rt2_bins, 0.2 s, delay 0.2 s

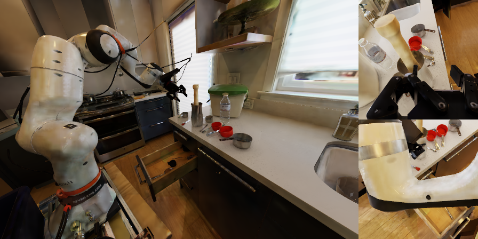R 608 13 205, -4 -86 -51, -92 23 -31, 64. Camera 48 -487 379, 65 64 -40, 67 -73 -9

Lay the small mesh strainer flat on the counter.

0 117 133 117 138 114 106 70
